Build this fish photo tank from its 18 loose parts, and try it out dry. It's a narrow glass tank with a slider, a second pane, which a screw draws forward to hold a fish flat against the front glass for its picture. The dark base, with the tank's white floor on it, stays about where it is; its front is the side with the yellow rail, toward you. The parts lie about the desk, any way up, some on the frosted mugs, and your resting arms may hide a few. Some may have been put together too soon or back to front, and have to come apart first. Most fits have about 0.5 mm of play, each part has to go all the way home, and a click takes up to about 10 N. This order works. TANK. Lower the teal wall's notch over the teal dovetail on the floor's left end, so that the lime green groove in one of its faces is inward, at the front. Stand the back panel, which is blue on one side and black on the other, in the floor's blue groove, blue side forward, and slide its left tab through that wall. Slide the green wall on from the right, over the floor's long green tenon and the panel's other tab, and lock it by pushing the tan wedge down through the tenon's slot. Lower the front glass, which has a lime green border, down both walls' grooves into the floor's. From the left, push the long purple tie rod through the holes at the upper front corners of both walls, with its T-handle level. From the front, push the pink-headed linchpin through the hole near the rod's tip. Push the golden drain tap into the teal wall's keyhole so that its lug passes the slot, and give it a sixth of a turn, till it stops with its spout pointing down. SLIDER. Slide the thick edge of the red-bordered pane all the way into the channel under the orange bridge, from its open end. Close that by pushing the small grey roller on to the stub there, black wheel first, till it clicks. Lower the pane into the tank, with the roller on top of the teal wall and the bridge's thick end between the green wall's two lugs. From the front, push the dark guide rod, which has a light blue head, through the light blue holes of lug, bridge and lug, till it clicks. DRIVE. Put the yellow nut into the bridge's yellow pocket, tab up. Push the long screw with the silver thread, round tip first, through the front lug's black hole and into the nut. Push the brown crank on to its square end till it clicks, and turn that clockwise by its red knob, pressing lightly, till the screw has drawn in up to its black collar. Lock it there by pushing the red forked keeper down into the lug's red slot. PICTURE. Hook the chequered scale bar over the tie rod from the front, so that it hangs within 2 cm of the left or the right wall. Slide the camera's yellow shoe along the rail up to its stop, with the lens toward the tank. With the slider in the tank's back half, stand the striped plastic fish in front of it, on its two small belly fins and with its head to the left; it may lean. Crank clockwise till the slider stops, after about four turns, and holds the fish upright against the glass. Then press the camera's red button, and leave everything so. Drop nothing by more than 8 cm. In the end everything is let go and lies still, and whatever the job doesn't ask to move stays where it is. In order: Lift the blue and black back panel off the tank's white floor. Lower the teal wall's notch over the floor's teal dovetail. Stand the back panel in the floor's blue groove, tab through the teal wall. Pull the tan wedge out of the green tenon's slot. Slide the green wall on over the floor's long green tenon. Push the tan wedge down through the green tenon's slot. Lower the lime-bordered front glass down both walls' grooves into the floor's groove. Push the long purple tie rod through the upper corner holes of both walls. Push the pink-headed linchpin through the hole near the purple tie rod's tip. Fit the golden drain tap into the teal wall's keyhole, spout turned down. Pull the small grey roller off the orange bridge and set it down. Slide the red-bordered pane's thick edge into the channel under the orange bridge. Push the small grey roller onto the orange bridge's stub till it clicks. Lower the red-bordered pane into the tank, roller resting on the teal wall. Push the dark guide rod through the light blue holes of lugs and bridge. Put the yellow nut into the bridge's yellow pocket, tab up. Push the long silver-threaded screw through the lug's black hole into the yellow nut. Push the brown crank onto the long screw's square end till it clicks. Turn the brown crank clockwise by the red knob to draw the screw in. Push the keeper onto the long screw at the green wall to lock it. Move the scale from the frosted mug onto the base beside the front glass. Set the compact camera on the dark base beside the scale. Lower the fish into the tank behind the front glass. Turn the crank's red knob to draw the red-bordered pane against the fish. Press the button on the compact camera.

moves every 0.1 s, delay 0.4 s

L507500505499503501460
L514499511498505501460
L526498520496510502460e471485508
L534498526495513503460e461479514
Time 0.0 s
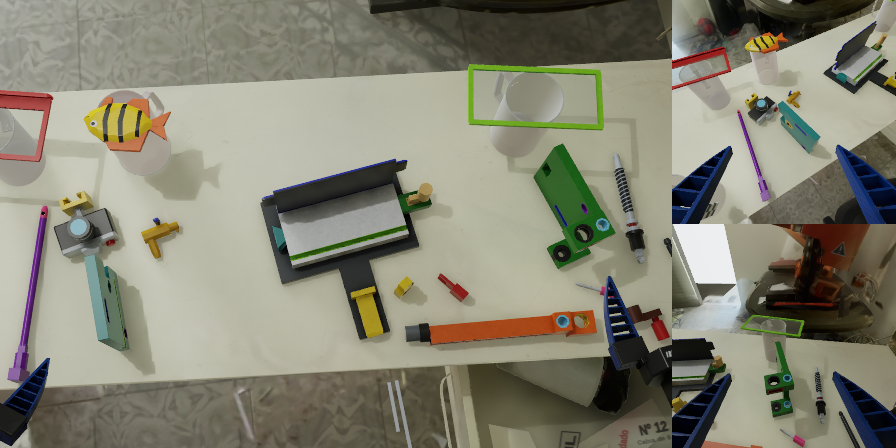C574 R587722300477526594597500523102e572708176 L406726280535559573590502456102e417702178

L544502531494515504473
L549503537494516505489
L552504540495517505500e462487555
L551506540496517506500e466484561
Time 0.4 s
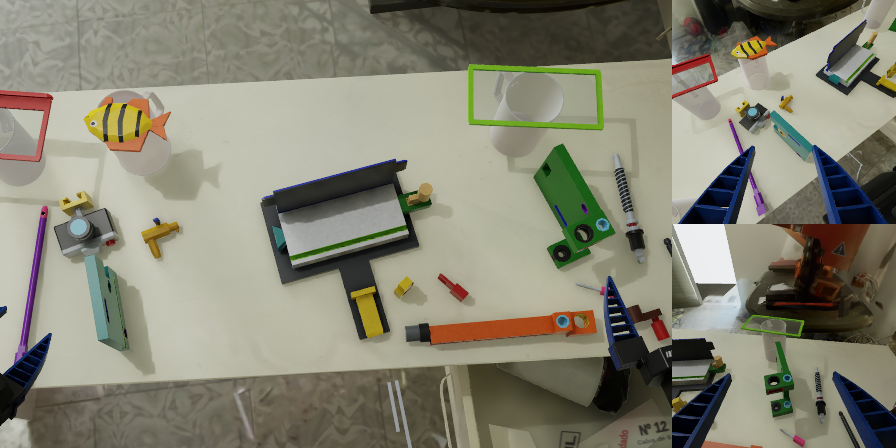C574 R587722300477526594597500523102e572708176 L414726286540562568585502448049e411699183

L549511537496516506500
L550512538496515505500
L550515538497514505500
L550516538497514505500e510496570
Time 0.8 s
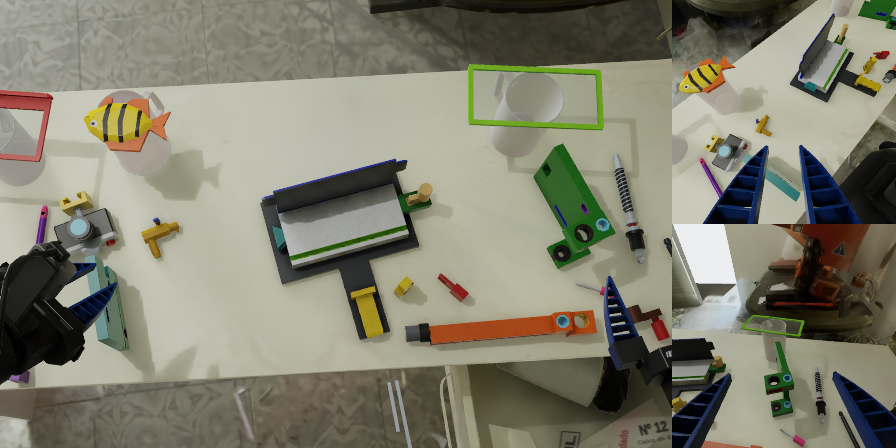C574 R587722300477526594597500523102e572708176 L434727300549570553572502431030e397695201

L550517537497513505500e518496568
L548517538498513506500
L551518535497513505500
L550518534497512505500
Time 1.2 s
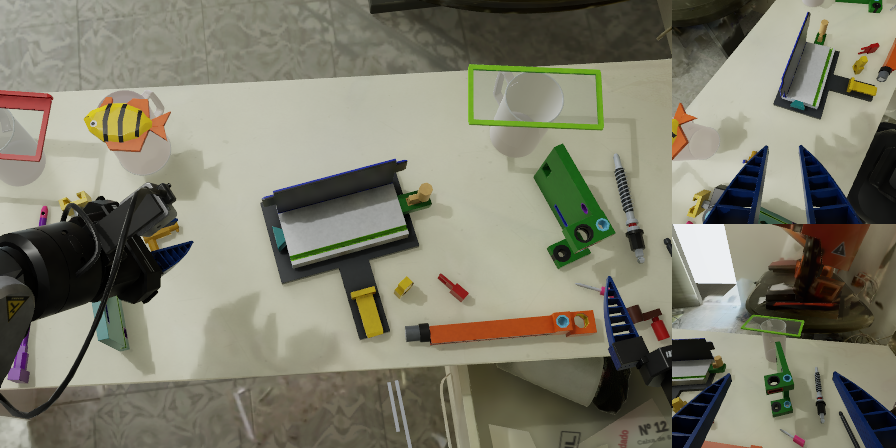C574 R587722300477526594597500523102e572708176 L455734315553576538556503417030e396694229

L544519527497510504500
L540519521497508504500e536491537
L531519513498506503500e528491527
L526516508498506503500
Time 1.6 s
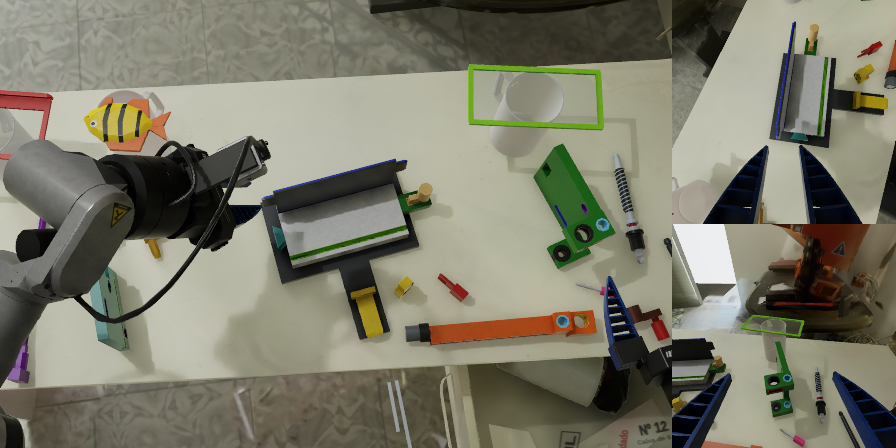C574 R587722300477526594597500523102e572708176 L474742329552582526540503409030e409693254

L518513503498504502500
L514507502
L506504501
L504502499
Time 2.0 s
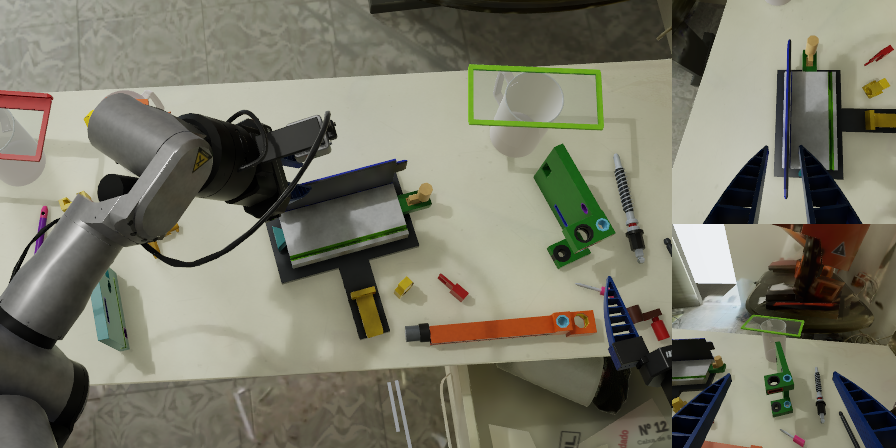C574 R587722300477526594597500523102e572708176 L488750337549585518530502405030e423691267

L503501499
L503501499
L503501499
L503500499
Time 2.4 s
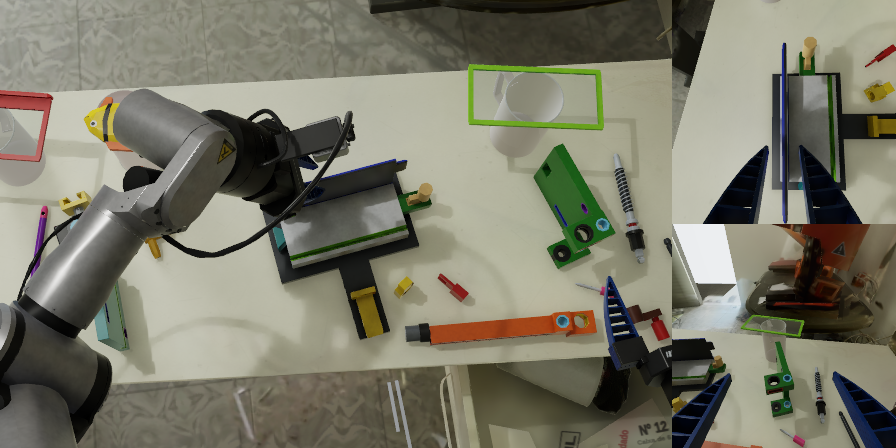C574 R587722300477526594597500523102e572708176 L492753337548586516528501404030e427691269

L502500499
hold
hold
hold
hold
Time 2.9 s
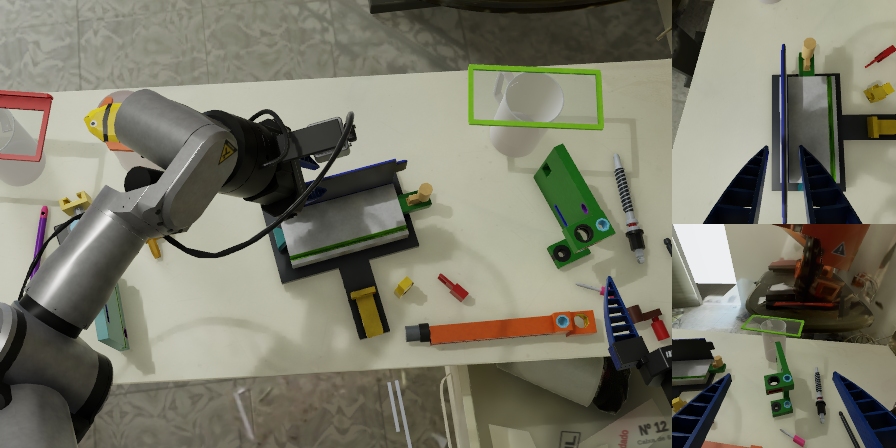C574 R587722300477526594597500523102e572708176 L492753337549586515528502404030e428691270

L504506502499501501500
L507512503
L509515503
L508517503
L507514503
L505509502
L502505502
L501503501
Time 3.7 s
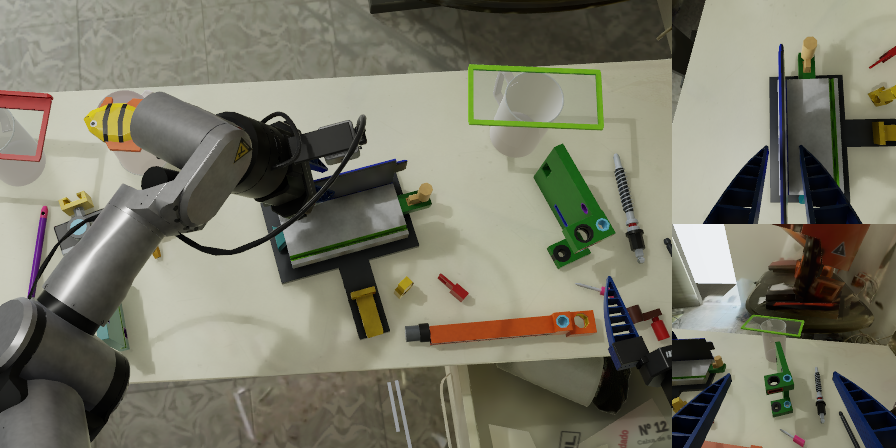C574 R587722300477526594597500523102e572708176 L495758338548586514527501404030e432691271

L500501501499500500470
L500500501500500500470
L500499500500500499485
hold
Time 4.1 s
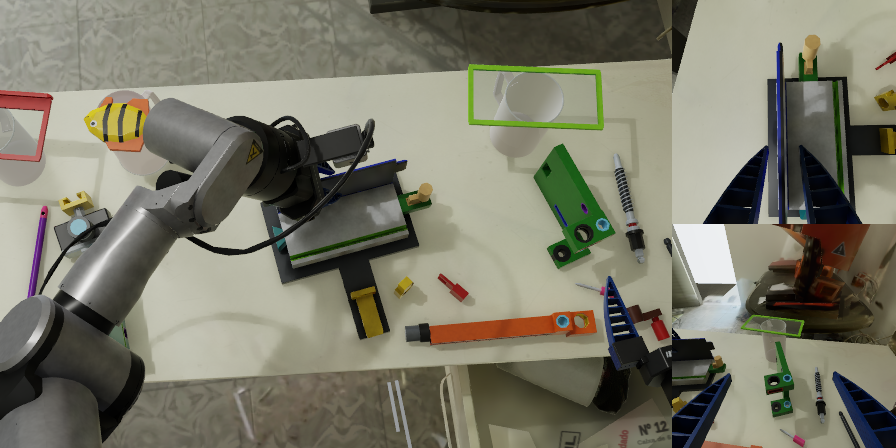C574 R587722300477526594597500523102e572708176 L497761339548587514527501404030e435692271

hold
hold
L499495500
L499490500
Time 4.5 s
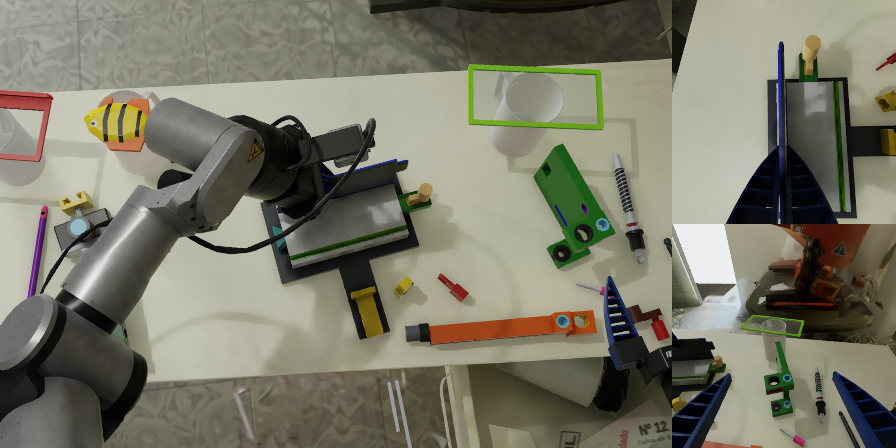C574 R587722300477526594597500523102e572708176 L498761339548587514527501404005e436692271

L499487500
L497487502
L496486503
L496486503
L497491503
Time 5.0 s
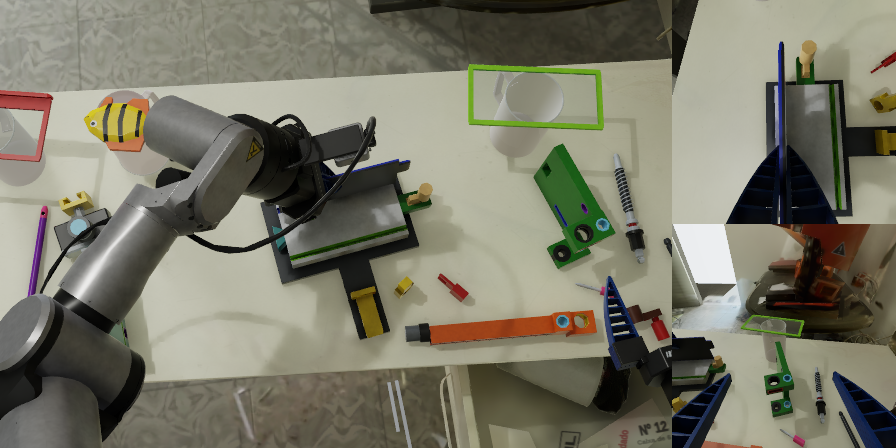C574 R587722300477526594597500523102e572708176 L498759338549586513526500403005e435692271

L497496503e496494502
L496498502e496495502
L495499503
L496499503
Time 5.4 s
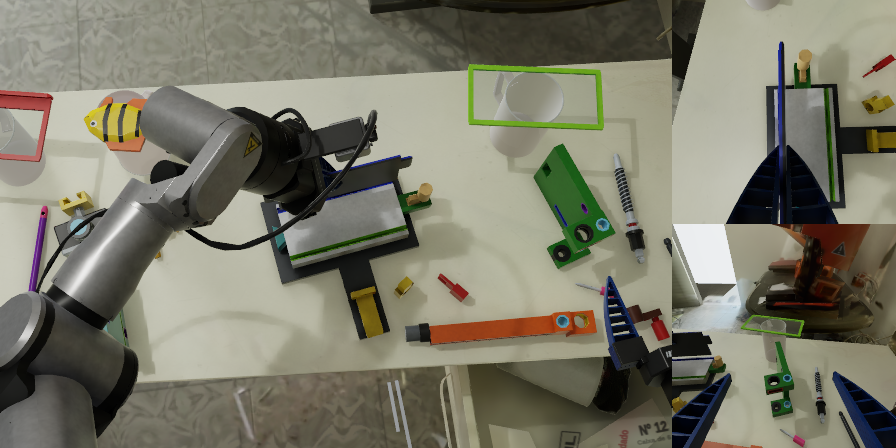C574 R587722300477526594597500523102e572708176 L498755338549586513526500403005e434690272

L497500502
L497500502
L498500501
hold
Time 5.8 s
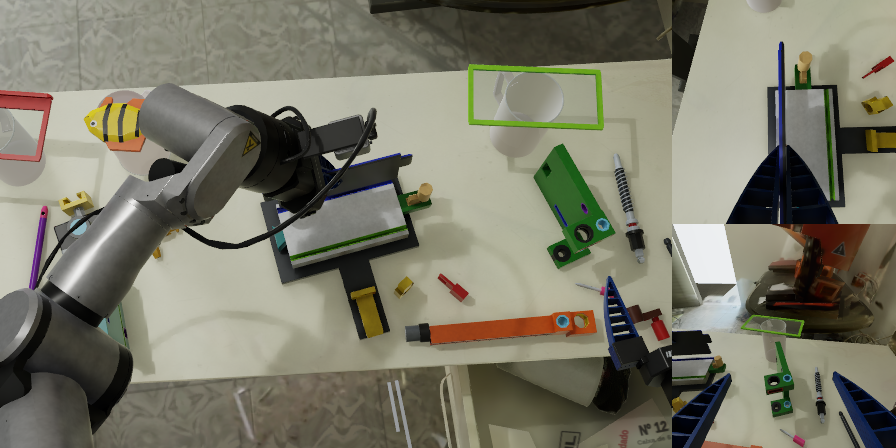C574 R587722300477526594597500523102e572708176 L498754338549586513526500403005e433689272

hold
hold
hold
L500494495500501498496
L501489490501503495496
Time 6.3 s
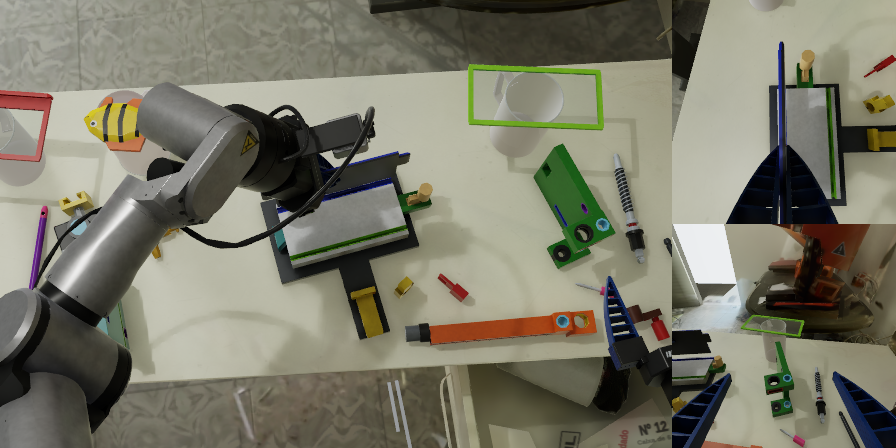C574 R587722300477526594597500523102e572708176 L498754339549586514527500404005e432689272

Re515491492 L501480481501505489496
Re520487489 L502474474501506486496
R490500497500495500460 L501467468501507482496
R482495497503492502460 L503461462501509479496
R471491496505486503460 L501458461500509479496
R462488495505480505460e529491504 L502457460499509479496
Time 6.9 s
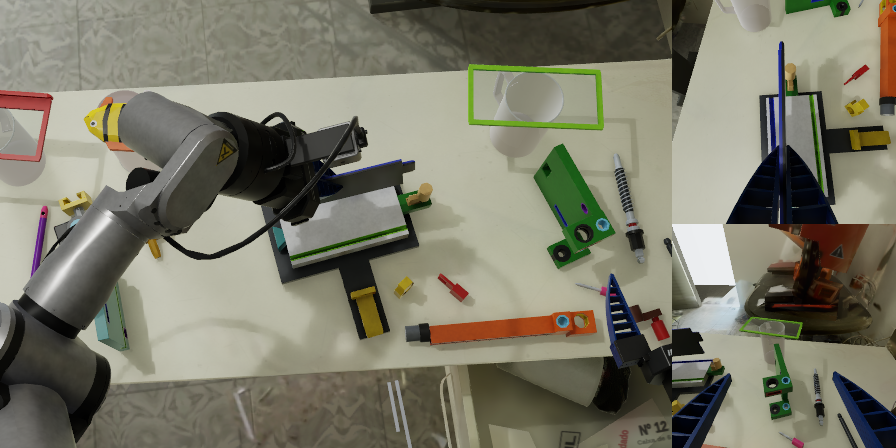C574 R588721301478526594597500523102e574706175 L498747333559580512521499402005e426691268

R454485495506475507472e536494514 L502458463498508480496e481502479
R448486493505471508489 L502460466498508481496e484501482
R445484495505470511500 L501466472498507484496
R445483497504471511500 L501471475498506486496
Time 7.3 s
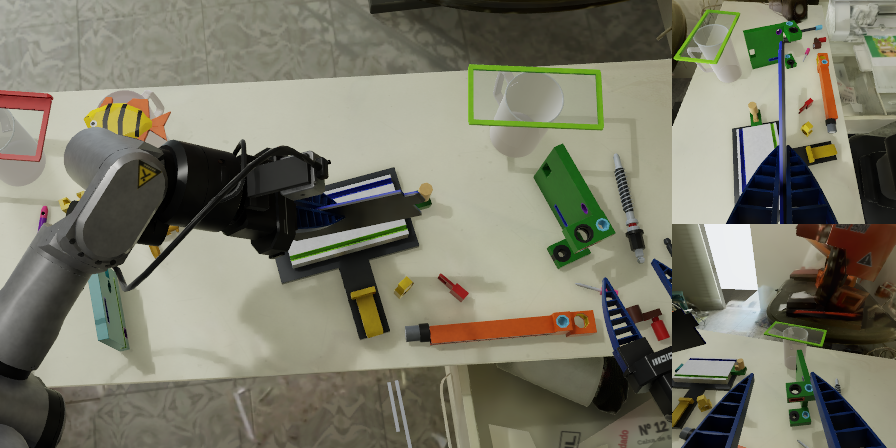C574 R579719299465521591593501536057e577705174 L499733319578562503508495400005e416695259

R446484498503472512500 L502475480499504489496
R446485498503472512500 L503479483499504490496e493498494
R453489499502476511500 L502486488499503493496e492494497
R460491500501480510500 L500494493498502497496
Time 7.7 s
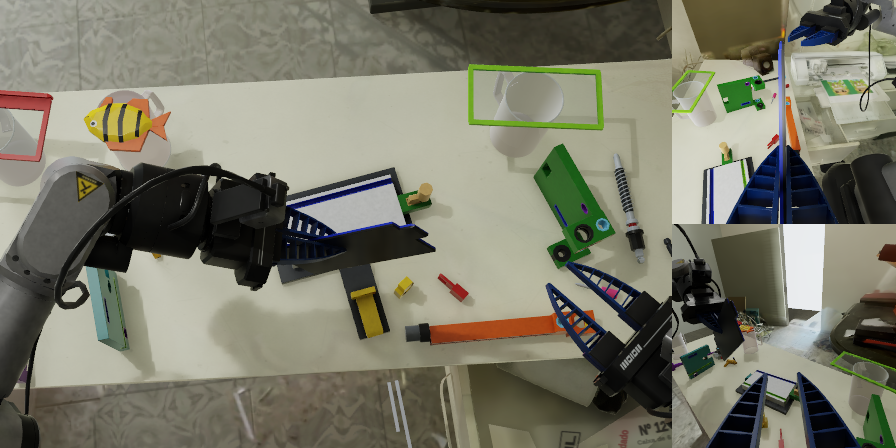C574 R554711296425504566566506575030e589707187 L500715304593537490493490401005e409696252

R469494501500485508500e508497537 L501496496
R475496502499488506500e510494531 L500498498
R485504502497492502500 L501499499e494494500
R491504503498495501500 Le493492501
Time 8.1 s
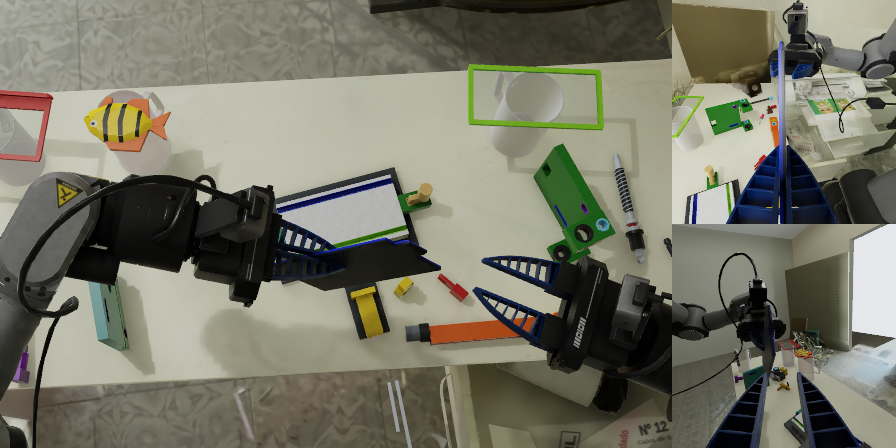C574 R533703294406486531530508595030e592711207 L500707298596525485487489401005e407696249

R497504504
R500505504e510494500
R502506504497502499500e511494497
R503508503497502498500
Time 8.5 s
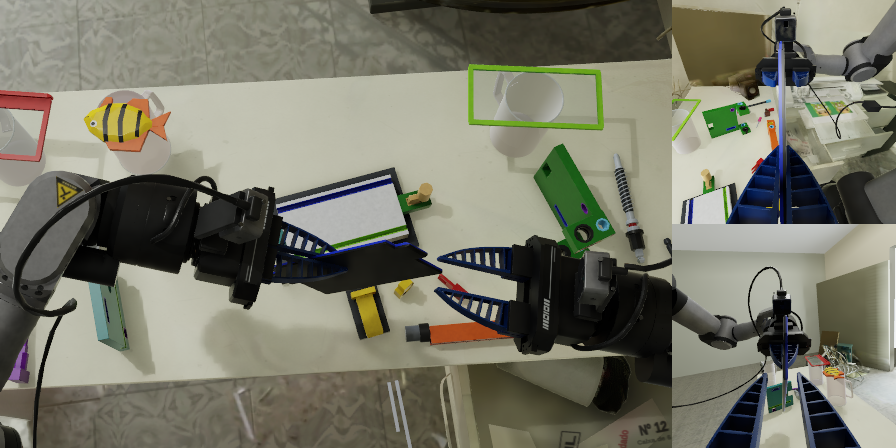C574 R523700294404477514512508599030e593711219 L501707297596524484486489402005e406695250

R503507504497502499500
R503507504497502499500
R502505502498502499500
R501503501
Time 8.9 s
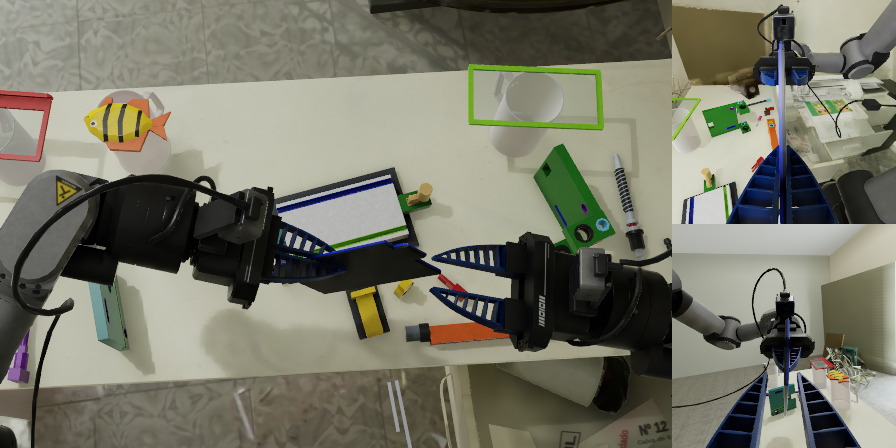C574 R522700294404475512510507599030e594711221 L500707297596525484486489402005e405694250

hold
hold
hold
hold
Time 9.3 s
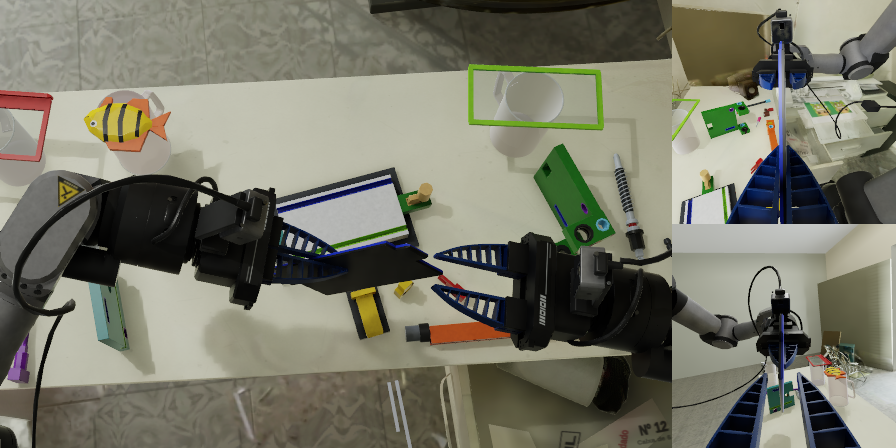C574 R523701295404477514512509599030e594710221 L501707297596524484486489402005e405694250

R495498500499501500500
R489497500499502500500
R483496500
R480495501e501499502
R484495501e504497504 Le495494500
R489497499 Le495493500
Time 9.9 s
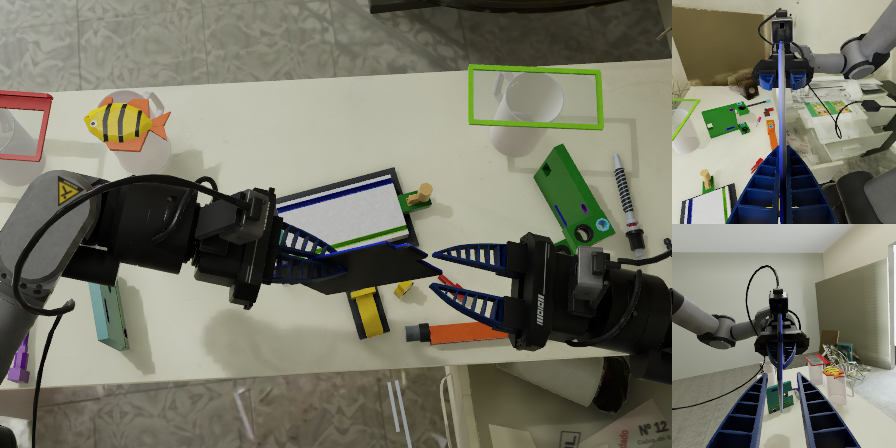C574 R523701295404477515513510599030e595710220 L501707297596524484486489402005e405694250

R494498500
R496498500
R498499500500500500470
R499499500500500500470
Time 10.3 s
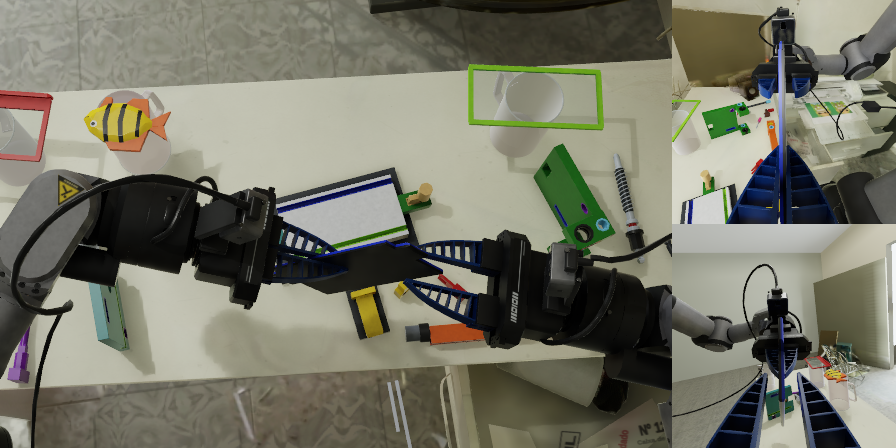C574 R516700296404477517514511598030e594710220 L501706297596524484486489402005e405693250

R499499500500500500485
hold
hold
hold
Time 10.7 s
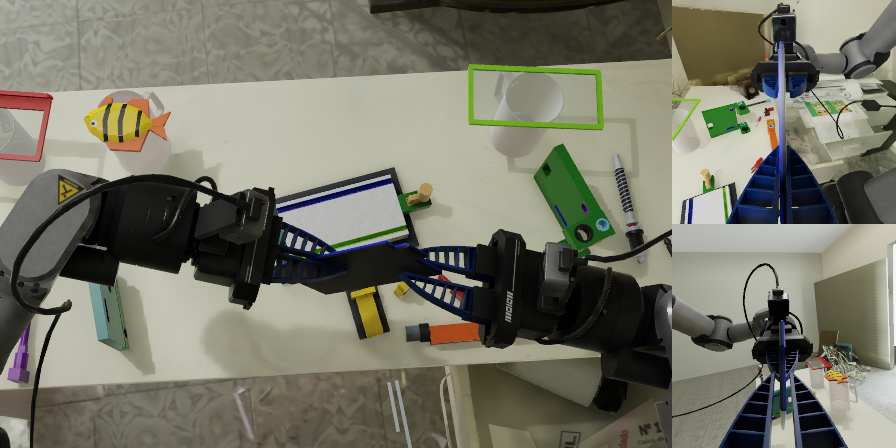C574 R515699296404477516514510598015e594710220 L501707297596524484486489402005e404692250

L500500501501499500525
L500500500501499500525
L499501499500500500518
hold
hold
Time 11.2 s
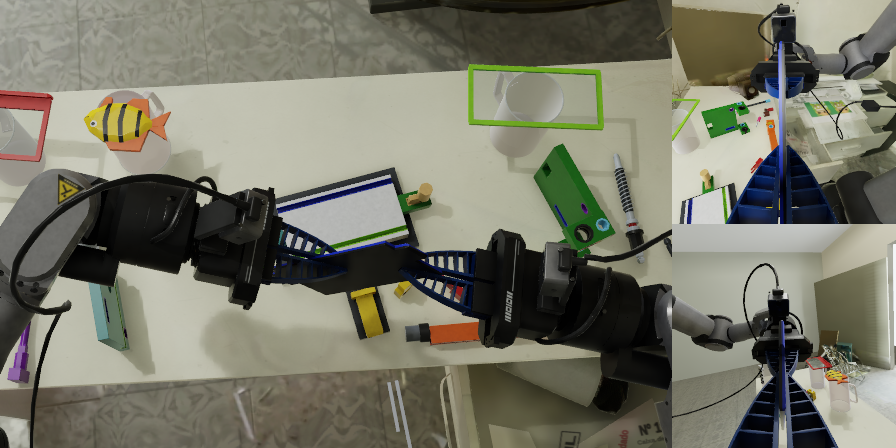C574 R514699296404477516514510598005e594710220 L501706297596524484486489402008e404692250

hold
hold
L492498501
L484496502
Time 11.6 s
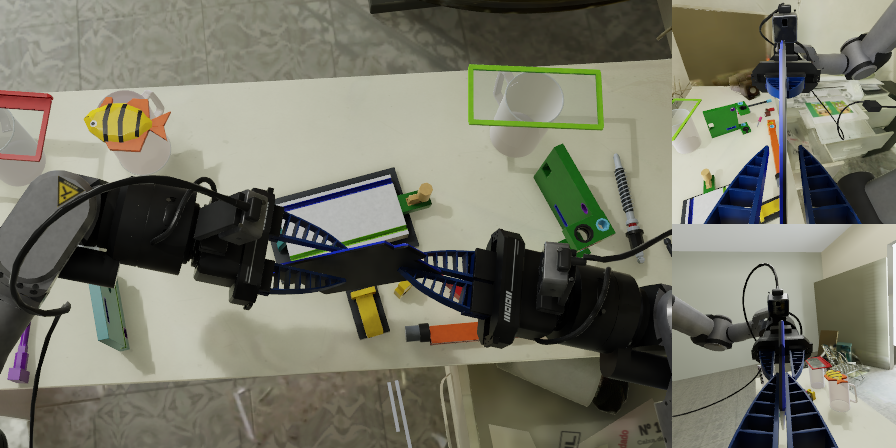C574 R514699296404477516514510598005e594710220 L501707297596524484487489401029e404692250

L480495504
L480495503
L480495503e490486499
L480495504e490485500
Re505497502 L488499502
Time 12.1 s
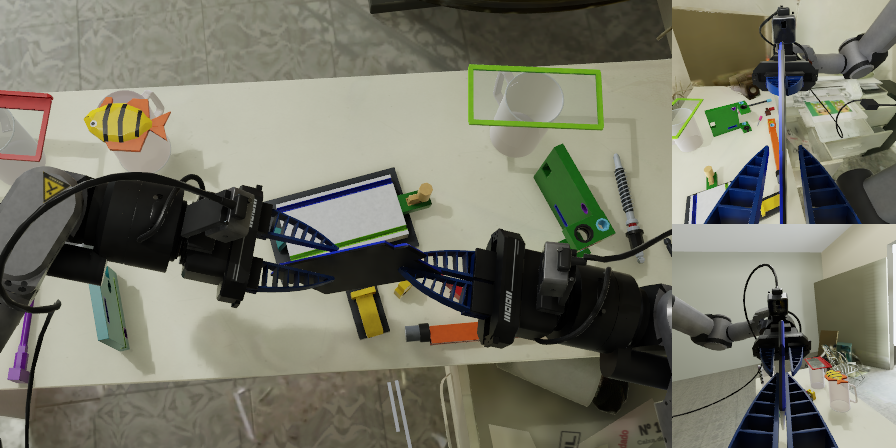C574 R514699296404477516514510598005e594710220 L497705298596524484486490401029e402690250

Re505497502 L497500500
hold
hold
hold
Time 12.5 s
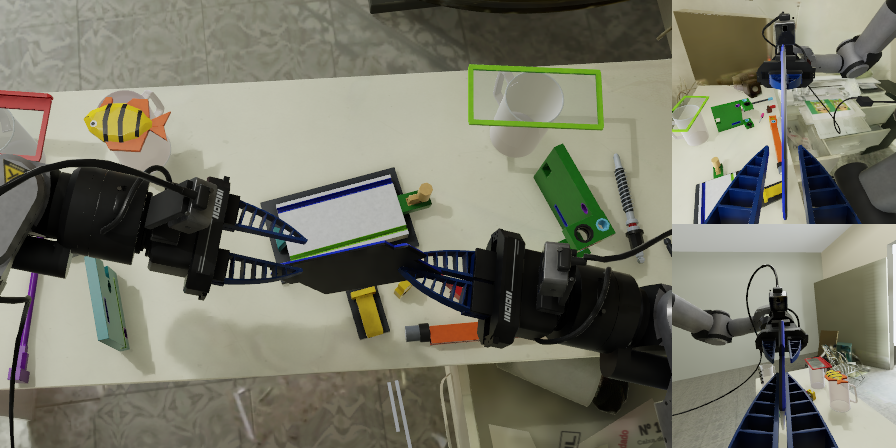C574 R514699296404477516514511598005e594710220 L489703299596524485487490401029e399686249

hold
hold
hold
hold
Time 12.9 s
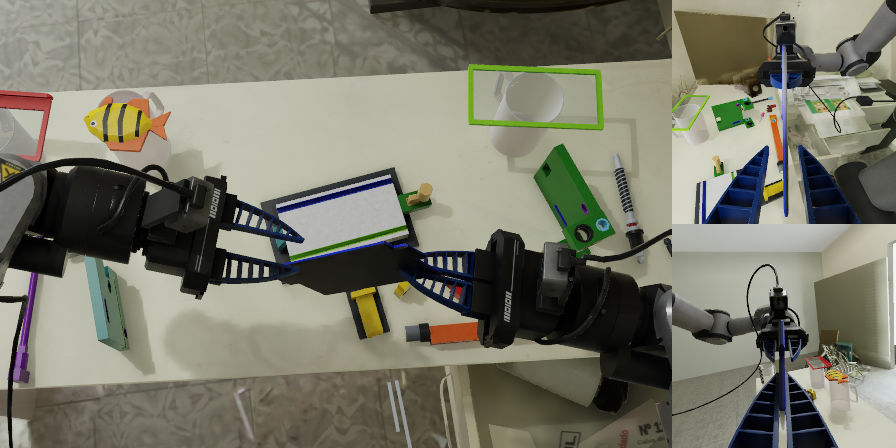C574 R514699296404477516514511598005e595710220 L489703299596524485487490401029e399686249

L493501500500496502509
L486502500500491503509
L477507502501483504505
L472512502501478505500
L469523500501473507500
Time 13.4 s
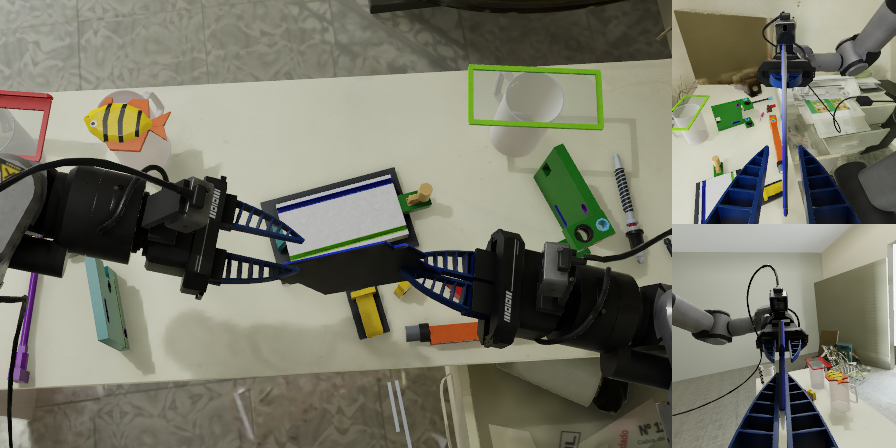C574 R514699296404477516514510598005e596710220 L489703299596524485487489401029e399686249

L468531500501469508500
L472536495501470507500
L477537492501471505500
L481535489501473504500
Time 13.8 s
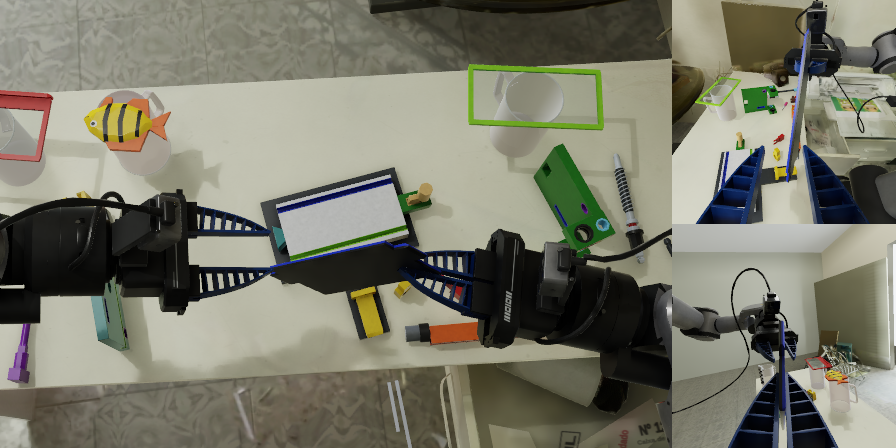C574 R514699296404477516514510598005e596710220 L479707301595530512516491402038e389681232

L483533488502475503500
L484532485503477502500e500490486
L484531483503478501500
L479532479504475501500
